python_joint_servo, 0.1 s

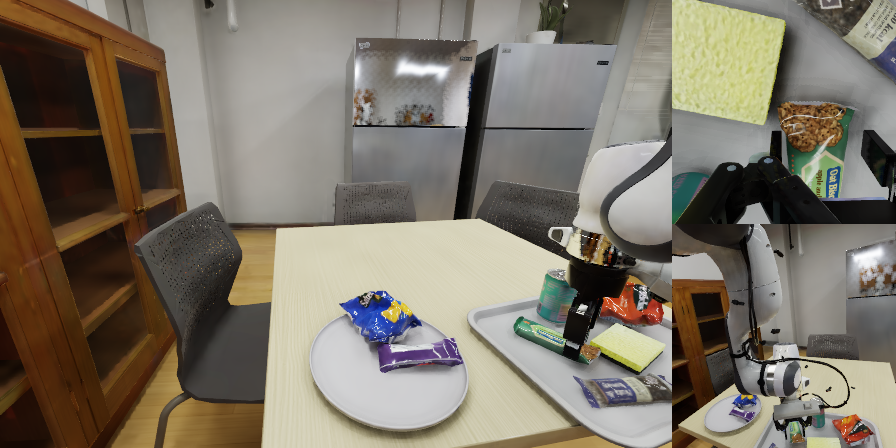R joints -36 35 10 -133 -28 165 -24, 457 -178 29, -2 0 -100, -37 93 1, 61. Camera 196 364 394, 90 -31 -32, -33 -95 0
arm.servo_j([-0.620, 0.613, 0.175, -2.313, -0.482, 2.872, -0.425])
arm.gripper.move(0.061)

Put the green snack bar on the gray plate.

arm.servo_j([-0.610, 0.637, 0.164, -2.301, -0.492, 2.912, -0.414])
arm.gripper.move(0.020)
